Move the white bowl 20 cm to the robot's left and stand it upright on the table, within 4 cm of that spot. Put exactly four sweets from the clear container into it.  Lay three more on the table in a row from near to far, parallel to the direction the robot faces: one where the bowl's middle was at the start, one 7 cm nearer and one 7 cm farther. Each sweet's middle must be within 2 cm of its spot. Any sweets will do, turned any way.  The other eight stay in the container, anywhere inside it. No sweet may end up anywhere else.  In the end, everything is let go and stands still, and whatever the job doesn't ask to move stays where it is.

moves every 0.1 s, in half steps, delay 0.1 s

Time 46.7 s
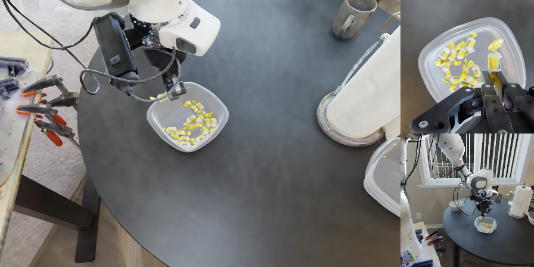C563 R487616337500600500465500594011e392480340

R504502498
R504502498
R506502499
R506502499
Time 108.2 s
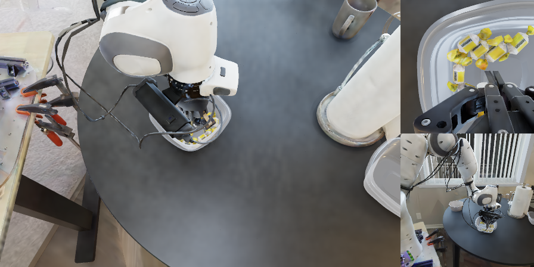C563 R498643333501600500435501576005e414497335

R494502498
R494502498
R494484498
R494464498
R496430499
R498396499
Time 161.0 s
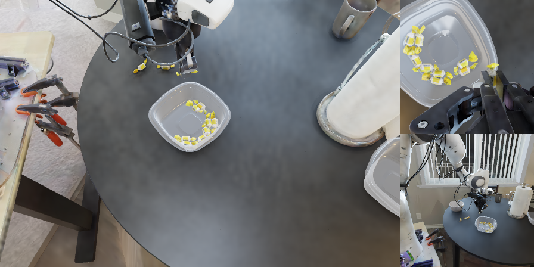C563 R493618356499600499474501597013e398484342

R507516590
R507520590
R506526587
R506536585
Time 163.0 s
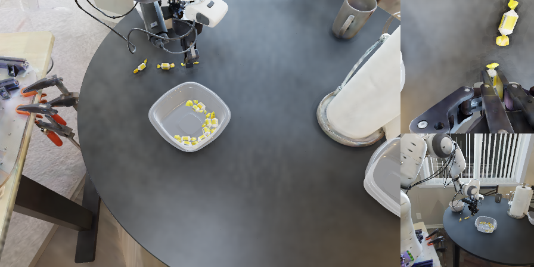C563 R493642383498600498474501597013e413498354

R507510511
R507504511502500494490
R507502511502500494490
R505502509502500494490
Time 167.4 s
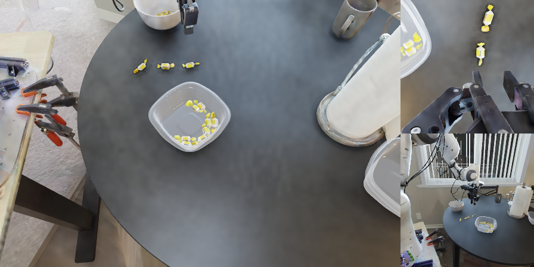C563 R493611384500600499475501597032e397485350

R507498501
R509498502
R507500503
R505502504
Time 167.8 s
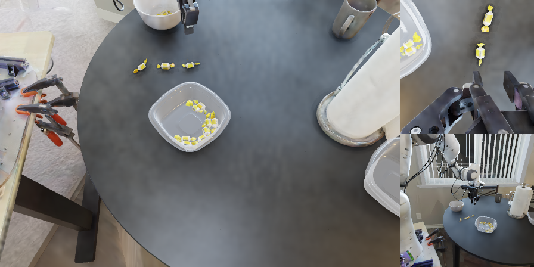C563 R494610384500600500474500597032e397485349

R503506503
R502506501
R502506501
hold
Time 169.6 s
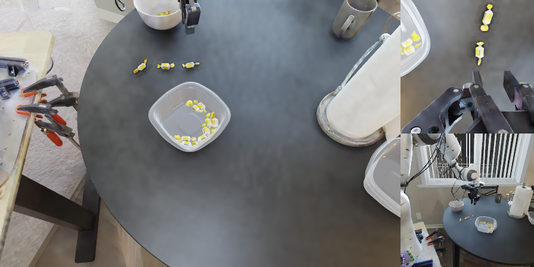C563 R494611385499600500474500597032e398485350

done
